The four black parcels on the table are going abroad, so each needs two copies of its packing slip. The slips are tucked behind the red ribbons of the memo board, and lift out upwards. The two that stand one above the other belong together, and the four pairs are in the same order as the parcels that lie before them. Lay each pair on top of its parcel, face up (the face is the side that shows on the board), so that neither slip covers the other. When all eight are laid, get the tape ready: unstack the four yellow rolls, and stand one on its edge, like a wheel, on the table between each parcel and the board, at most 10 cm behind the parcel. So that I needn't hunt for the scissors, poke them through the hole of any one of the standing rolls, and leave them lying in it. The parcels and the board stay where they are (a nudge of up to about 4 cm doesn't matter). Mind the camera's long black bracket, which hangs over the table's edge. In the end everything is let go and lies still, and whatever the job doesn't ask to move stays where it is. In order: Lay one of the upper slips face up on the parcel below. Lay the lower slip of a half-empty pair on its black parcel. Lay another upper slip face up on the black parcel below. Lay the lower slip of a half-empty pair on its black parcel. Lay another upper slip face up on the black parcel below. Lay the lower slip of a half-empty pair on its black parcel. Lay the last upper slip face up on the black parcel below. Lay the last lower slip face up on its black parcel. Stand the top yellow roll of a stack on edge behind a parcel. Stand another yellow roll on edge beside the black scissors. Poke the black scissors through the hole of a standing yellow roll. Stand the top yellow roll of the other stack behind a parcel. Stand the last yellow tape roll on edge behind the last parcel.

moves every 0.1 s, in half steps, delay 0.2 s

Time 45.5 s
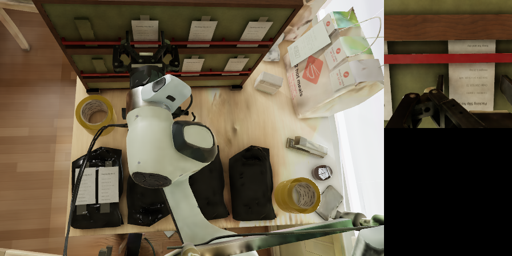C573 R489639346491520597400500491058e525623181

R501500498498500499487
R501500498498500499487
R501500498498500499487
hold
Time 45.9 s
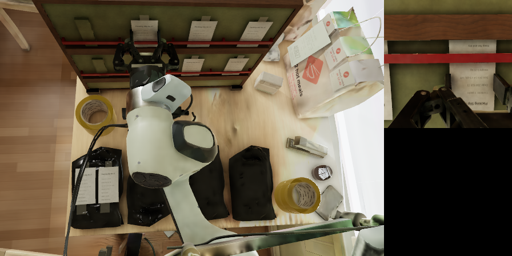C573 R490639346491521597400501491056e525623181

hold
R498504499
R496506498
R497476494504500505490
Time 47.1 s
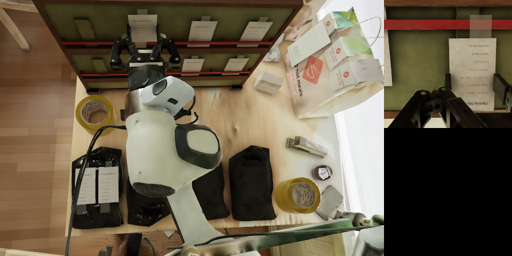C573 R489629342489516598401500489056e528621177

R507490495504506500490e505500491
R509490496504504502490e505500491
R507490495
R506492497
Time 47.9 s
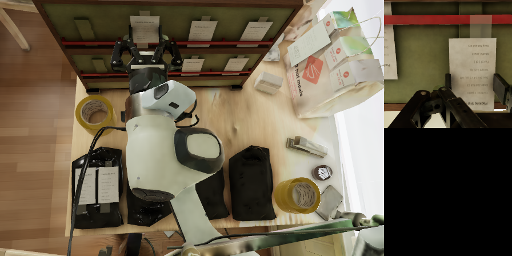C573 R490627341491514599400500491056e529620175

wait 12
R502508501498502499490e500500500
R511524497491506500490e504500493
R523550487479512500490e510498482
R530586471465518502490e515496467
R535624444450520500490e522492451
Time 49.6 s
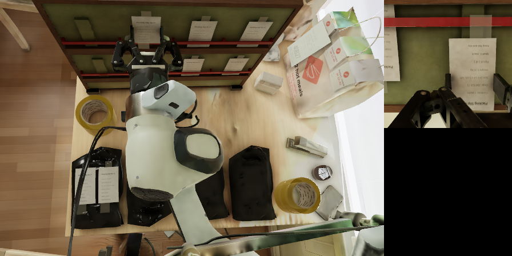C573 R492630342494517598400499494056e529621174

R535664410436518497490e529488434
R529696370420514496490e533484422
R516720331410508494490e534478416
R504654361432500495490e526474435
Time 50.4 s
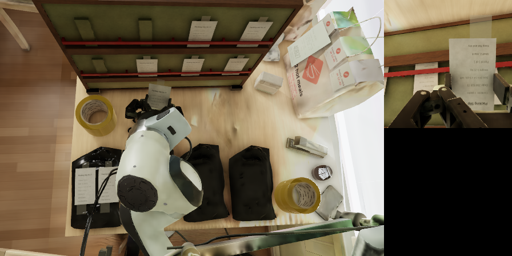C573 R498681312508576565401500511056e534622160

R462596309438478501490e514462449
R460580310439476503490e512462452
R459570314441474504490e511462458
R466544357457478504490e509464466
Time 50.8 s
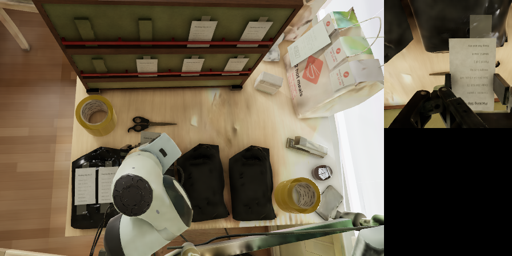C573 R493700287504593538400502506056e536622154

R478516411476482503490e507466479
R488498450487486502490
R495490472492488502490
R495488479495490502490
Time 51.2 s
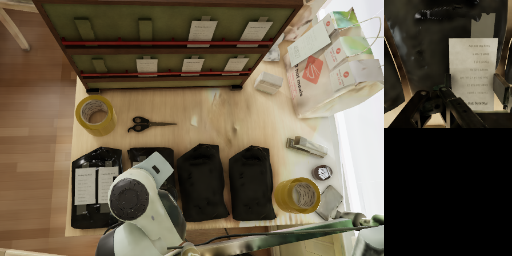C573 R489709268501598518400501499056e537621149

R495488484495490502490
R495488484495490502490
R496488486496492503490
R499488493
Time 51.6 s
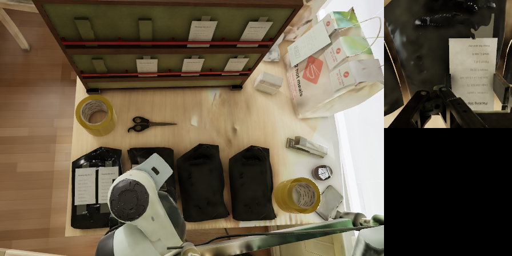C573 R488709266500599516400501497056e537619149

R498490499
R498494504
R497498505
R497500505
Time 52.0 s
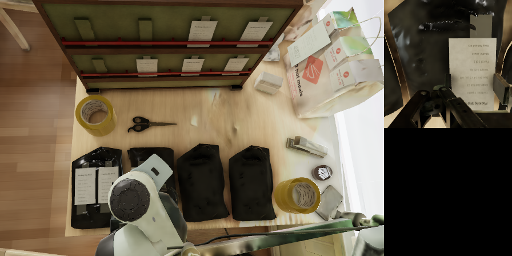C573 R489707265500599515400501495056e537616149

R498502504
hold
hold
R496502503
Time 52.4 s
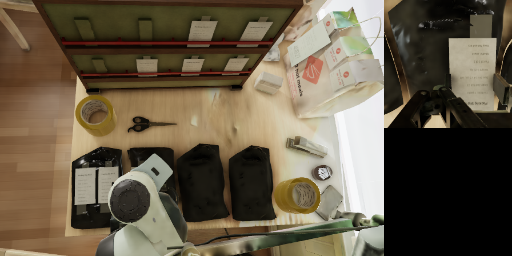C573 R489707265500599515400500495056e537616149

R496502503
R496502503
R496502503
R496502503
R496502503
R496502503
R496502503
R496502503
R496502503
R496502503
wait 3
R504502502
R504500500
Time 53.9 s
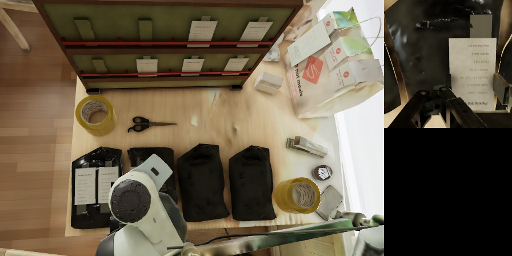C573 R488707265499599515400499495056e537617149

R504500500
hold
hold
hold
hold
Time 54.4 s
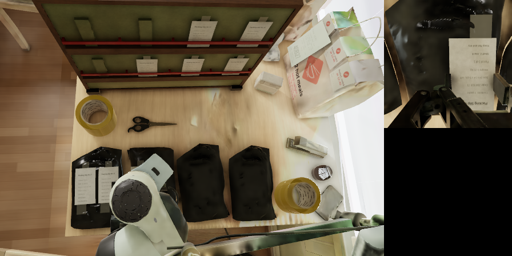C573 R488707265499599515400500495056e537617149

R500498500501500498532
R500498500501500498532
R502482513514498499532e503456495
R502466526530498500523e504448480
R507456547538498500512
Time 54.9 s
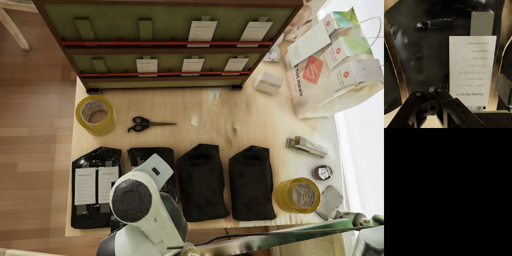C573 R488707266498599517400499495076e537617148

R516454554541498495500
R514462546533500493500e501436503
R507468554531500494500e499436522
R508470566528502495500
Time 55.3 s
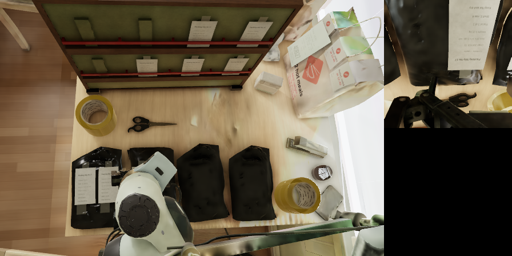C573 R488700276494593536400496493087e537617146

R514470580527504492500
R514470592527504492500e491446568
R508472600526504494500e489448578
R507474601526502494500
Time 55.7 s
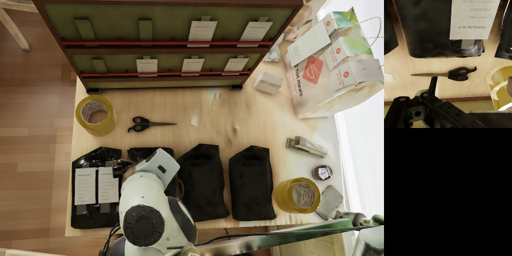C573 R488695286492586550400496492087e537616148

R508476602524502493500
R508474602524502493500e482456584
R506474603525504495500e479460584
R504474602527504496500
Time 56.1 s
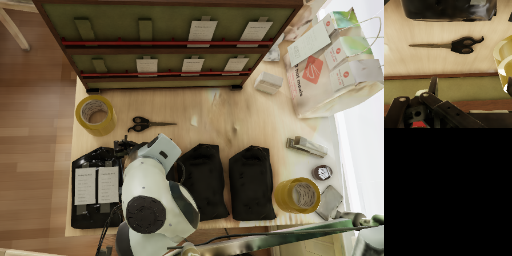C573 R489691301492579561400497491087e535616157

R504474602525502495500
R503472604527502496500e470474584
R500472605528500499500e466482584
R497474607528500499500
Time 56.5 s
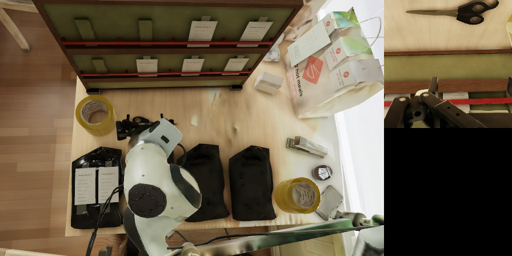C573 R490687315493571570400499491087e533616166

R497474606528500499500
R494478579521500500500e465486570
R491482572520500502500e465492565
R489482567520500502500
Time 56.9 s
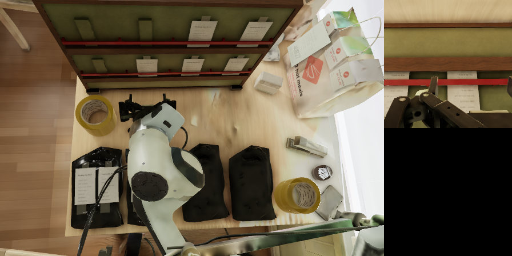C573 R491684329494562578400501492087e529617175

R493480564520498502500
R491480559519498503500e467498553
R489486546514498503500e471490546
R488488539512498502500
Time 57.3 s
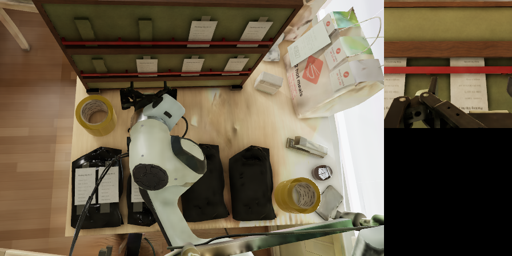C573 R491682337494555583400501492087e525618182

R485486535511498501500
R485482533511498501500
R484484530512498502500e476490532
R484484530512498502500e476492532
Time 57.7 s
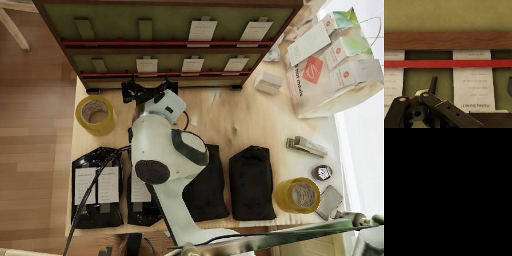C573 R492681341494552585400501492087e522619186

R484486530512496502500
R485486528511496501500
R483488523508496502500
R482490516505496503500
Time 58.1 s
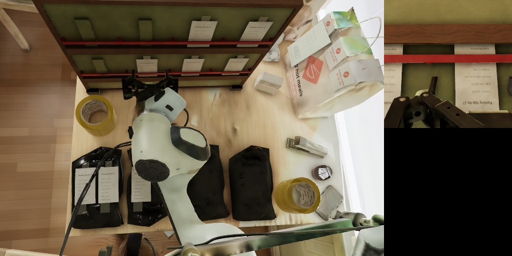C573 R492680344494548588400501492087e521619188

R480490512505496503500
R481488510
R481488510
R479488509
